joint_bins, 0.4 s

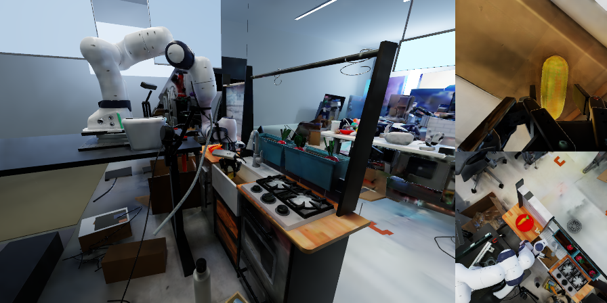R joints -23 75 5 -95 -21 173 -39, 549 -133 37, 6 4 -100, -61 79 0, 52. Camera 147 -1038 488, 37 88 -29, 92 -39 0

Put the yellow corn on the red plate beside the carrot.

128 132 128 134 128 125 127 35
